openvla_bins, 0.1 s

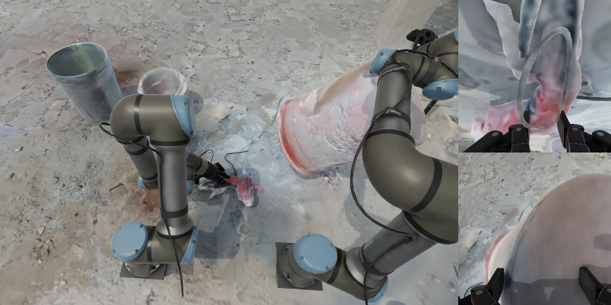R 586 -302 945, -15 -3 99, 96 22 15, 88. L -7 142 1237, 64 41 65, -7 -81 58, 35. Camera 1195, 2 -57 -82

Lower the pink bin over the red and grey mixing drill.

133 130 127 129 126 129 255 128 128 128 128 128 128 0
